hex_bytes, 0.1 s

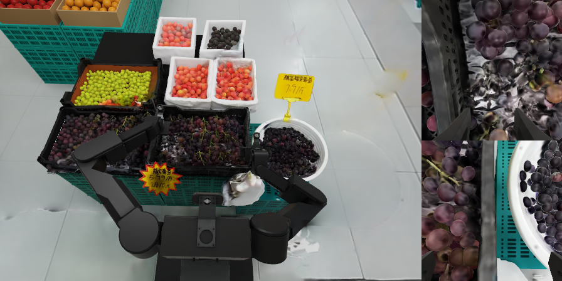R 237 1045 543, 1 83 56, 100 1 -2, 99. L -226 1022 650, 9 95 31, 99 -5 -12, 38. Camera 1181, 2 86 51, 100 -2 0

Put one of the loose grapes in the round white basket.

80080080080080080002E80C7F88388068167F99F6
